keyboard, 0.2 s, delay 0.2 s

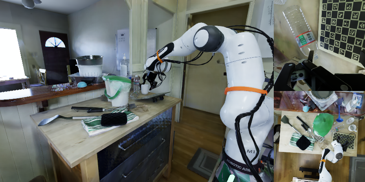R 87 266 1130, -31 88 36, 62 47 -62, 84. Camera 403, 0 26 97, 100 0 0

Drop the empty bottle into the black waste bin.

> a17 f1 w20 i2 q4 l1
